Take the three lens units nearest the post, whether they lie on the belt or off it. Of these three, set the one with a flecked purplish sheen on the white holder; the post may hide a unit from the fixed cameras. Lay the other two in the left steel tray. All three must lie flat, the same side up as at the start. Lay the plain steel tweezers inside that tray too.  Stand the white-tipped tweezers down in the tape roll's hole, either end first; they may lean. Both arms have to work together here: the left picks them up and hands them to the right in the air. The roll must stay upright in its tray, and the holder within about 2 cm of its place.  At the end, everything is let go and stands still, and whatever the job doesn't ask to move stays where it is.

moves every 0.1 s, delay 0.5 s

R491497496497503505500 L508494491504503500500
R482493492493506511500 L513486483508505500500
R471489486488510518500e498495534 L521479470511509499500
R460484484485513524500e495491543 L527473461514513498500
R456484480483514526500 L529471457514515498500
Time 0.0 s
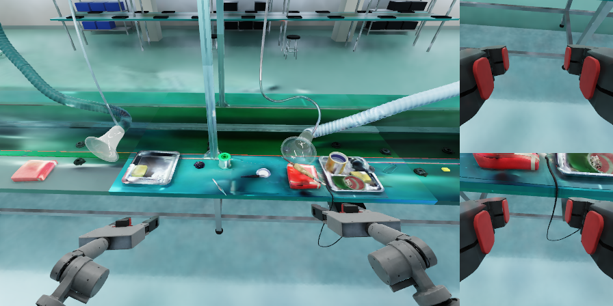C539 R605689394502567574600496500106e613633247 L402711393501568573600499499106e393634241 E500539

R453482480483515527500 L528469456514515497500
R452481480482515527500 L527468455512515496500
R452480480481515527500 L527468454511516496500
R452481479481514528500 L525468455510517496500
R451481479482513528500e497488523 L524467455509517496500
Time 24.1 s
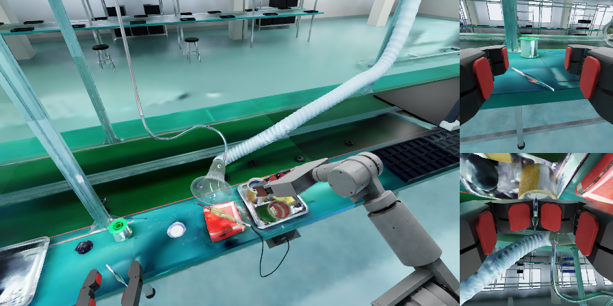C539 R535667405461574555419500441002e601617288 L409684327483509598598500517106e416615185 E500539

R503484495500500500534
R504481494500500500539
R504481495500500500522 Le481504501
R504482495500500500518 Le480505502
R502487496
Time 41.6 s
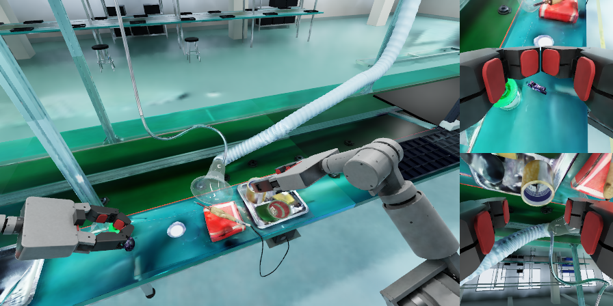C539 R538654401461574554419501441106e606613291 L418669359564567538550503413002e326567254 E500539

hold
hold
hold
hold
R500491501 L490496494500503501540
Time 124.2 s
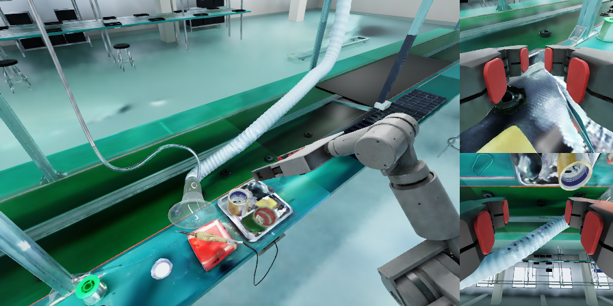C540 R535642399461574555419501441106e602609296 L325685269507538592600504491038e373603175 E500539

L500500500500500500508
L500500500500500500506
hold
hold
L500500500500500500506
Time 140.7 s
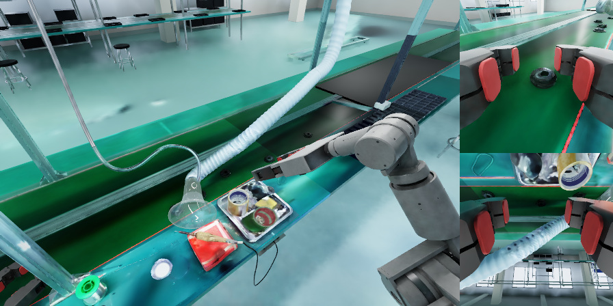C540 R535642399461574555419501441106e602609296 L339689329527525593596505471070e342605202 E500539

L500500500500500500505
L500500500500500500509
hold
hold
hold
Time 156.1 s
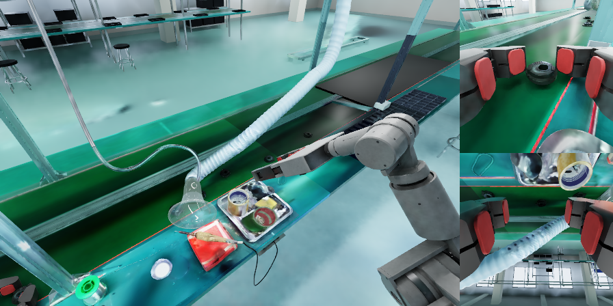C540 R535642399461574555419501441106e602609296 L335691317533525591593506465023e341609210 E500539

L496495487499498500490
L497495491
L497498489499498500490
L496499488
L495499487500498500490
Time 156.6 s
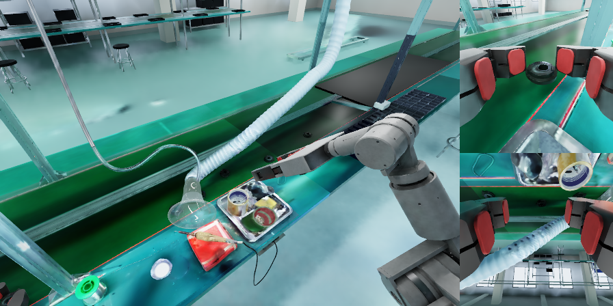C540 R535642399461574555419501441106e602609296 L335684310525526593596505473023e344598193 E500539

L496499489
L496499489500498500490
L495499488
L495500487499498500490
L496499490
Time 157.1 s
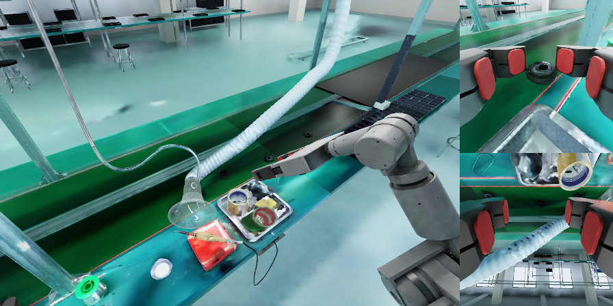C540 R535642399461574555419501441106e602609296 L333683304522527594597505476023e345595188 E500539

L496500489500499500490
L495500488500498501490
L495500487
L497500489499499500490
L497499490500498500490
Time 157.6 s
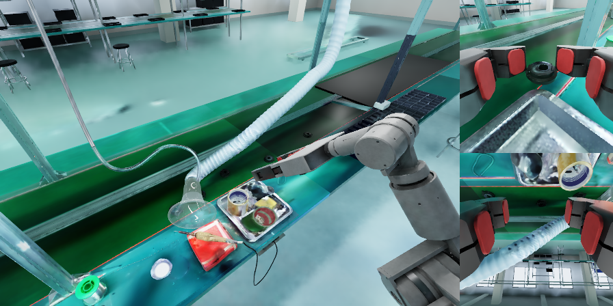C540 R535642399461574555419501441106e602609296 L331683297519528594598505479023e347594185 E500539

L496500487
L496500486500498500490
L497500490
L497500491
L497500488499499500490
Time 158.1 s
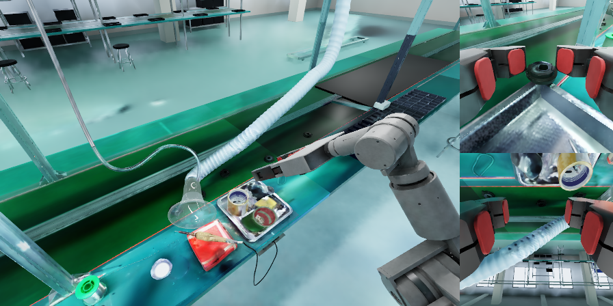C540 R535642399461574555419501441106e602609296 L329682291516528595598505482023e349594183 E500539

L497501487
L497500488
L496500489
L498500491500499500490
L498500492
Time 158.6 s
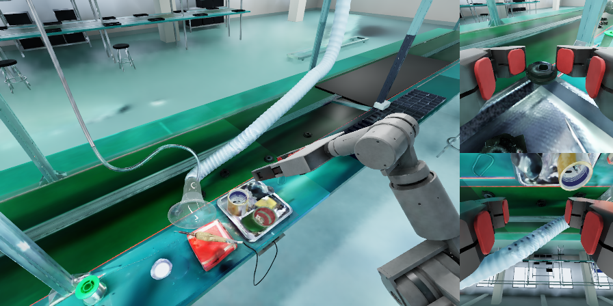C540 R535642399461574555419501441106e602609296 L326683285513529595599506484023e350594182 E500539

L499500494
L499500495
L499501494
L499501494
L499500495500499500490
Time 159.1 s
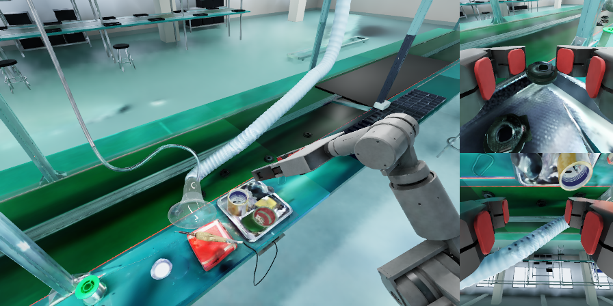C540 R535642399461574555419501441106e602609296 L325683279512530595599506485023e351594182 E500539

L499500495
L500501495
L499500496
L499500497
L499500498
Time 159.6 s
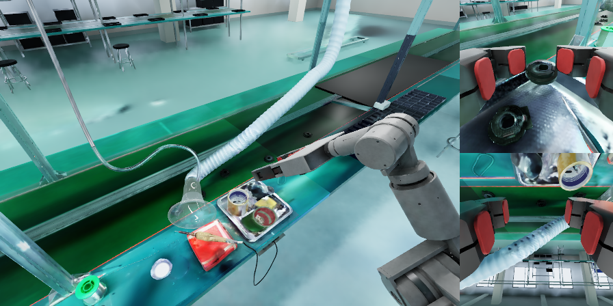C540 R535642399461574555419501441106e602609296 L324683276512530595599505486023e351596182 E500539

L500500497
L500500497
L499500497
L499500497
L500501496
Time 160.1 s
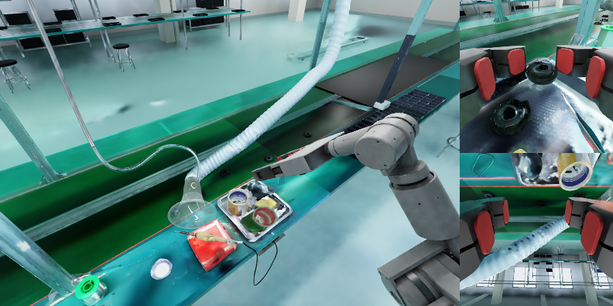C540 R535642399461574555419501441106e602609296 L324684273511530595599505487023e352596182 E500539

L500501496500499500490
L499500497
L499501496
L499500497
hold
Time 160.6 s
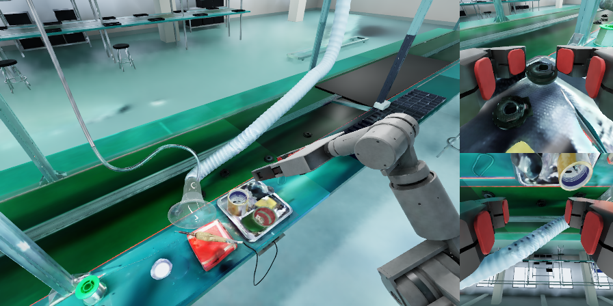C540 R535642399461574555419501441106e602609296 L324684271511530595599506487023e352598183 E500539

hold
hold
hold
L501502500
L501504500
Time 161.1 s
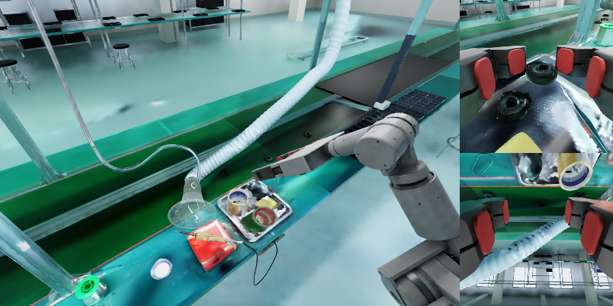C540 R535642399461574555419501441106e602609296 L323684270510530595599506487023e352599183 E500539

L501504500
L501503500
L501503499
L500503500
L501503500
L501503499
L501503500
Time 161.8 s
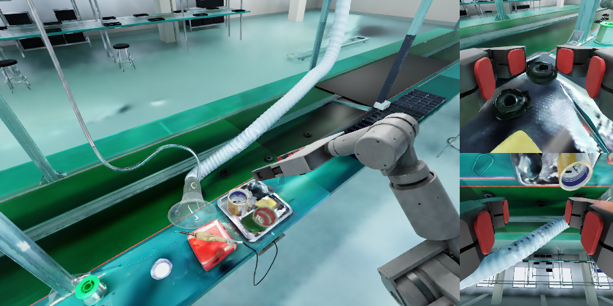C540 R535642399461574555419501441106e602609296 L324685270510530595599505487023e353600184 E500539

L501502500
L500503500
L500504500
L500503501
hold
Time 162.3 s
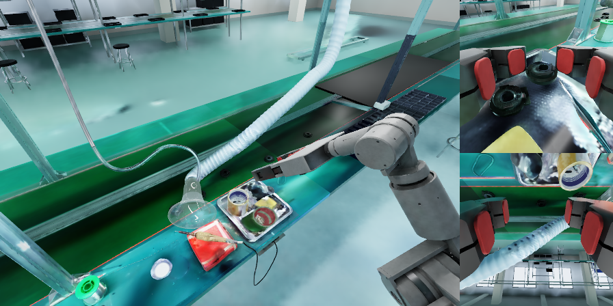C540 R535642399461574555419501441106e602609296 L324687269510530595599505487023e353603186 E500539

L500502500
L500503500
L500502501
L500503501
L500504500
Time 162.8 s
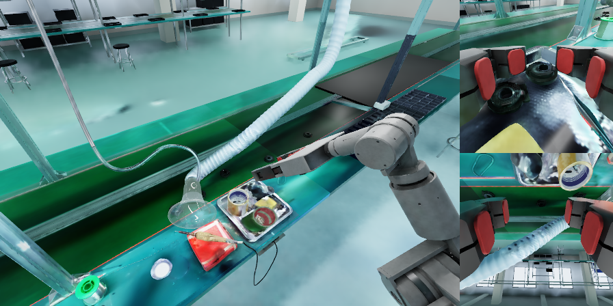C540 R535642399461574555419501441106e602609296 L324689269510530595599505487022e353606189 E500539

hold
L500501501
L500503501
L500502500
L499502500
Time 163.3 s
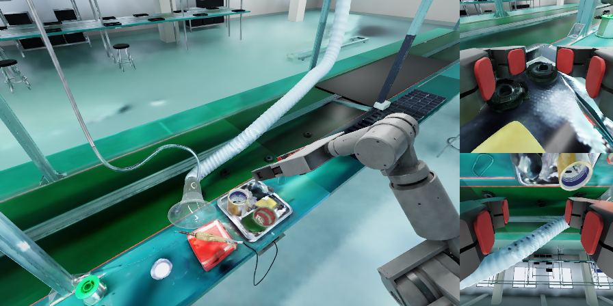C540 R535642399461574555419501441106e602609296 L324691269510530595599506487022e353609192 E500539

L499503501
L500500500
L500500500
hold
hold
